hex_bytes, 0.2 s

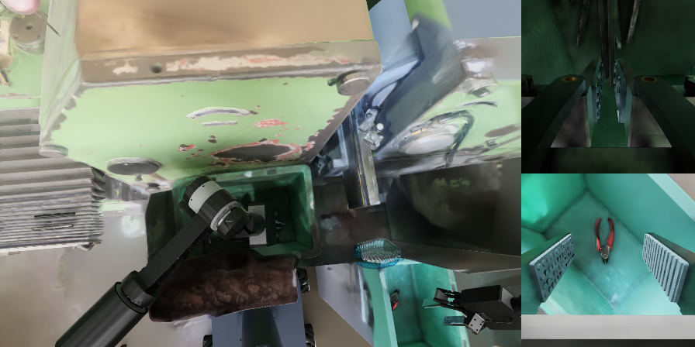R 525 797 -232, -27 91 -31, -76 -1 65, 62. L 84 790 3, 31 95 0, -5 2 100, 11. Camera 1037, 5 98 19, 100 -5 0

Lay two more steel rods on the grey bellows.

8008008008008008004098AE8165A07EB8037E8FFF
